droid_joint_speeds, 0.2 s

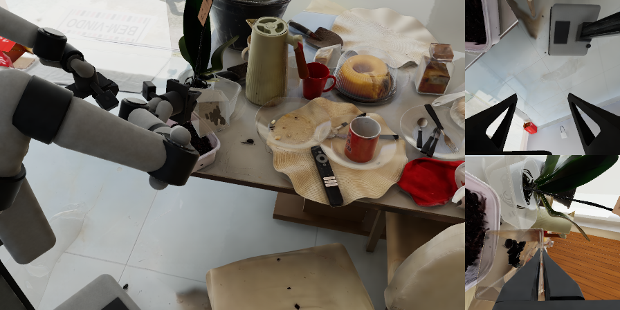R joints -51 27 -84 -106 -14 63 13, 512 5 191, 92 16 -35, 33 13 94, 3. L joints -53 73 -75 -140 -7 58 -57, 302 184 145, -1 0 -100, -100 -1 1, 89. Camera -87 -751 990, 47 49 -73, 72 -69 0

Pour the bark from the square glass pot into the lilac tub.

[0.02, -0.01, -0.26, 0.06, -0.29, 0.02, 0.29, 1.00, 0.00, 0.00, 0.00, 0.00, 0.00, 0.00, 0.00, 0.01]
